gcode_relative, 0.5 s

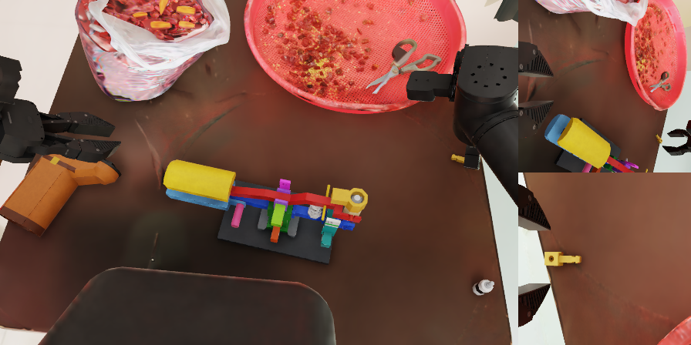R 545 -447 51, -11 -32 -94, 95 -32 0, 66. L 438 249 178, 37 -65 -67, -87 -50 0, 30. Camera 73 -45 819, 45 4 -89, 9 -100 0

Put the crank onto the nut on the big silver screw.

T1 G91 G1 X-1.3 Y-2.7 Z-3.7 A-0.1 B0.4 C-0.4 S67.0
T2 G91 G1 X0.0 Y0.0 Z0.0 A0.0 B0.0 C0.0 S30.9
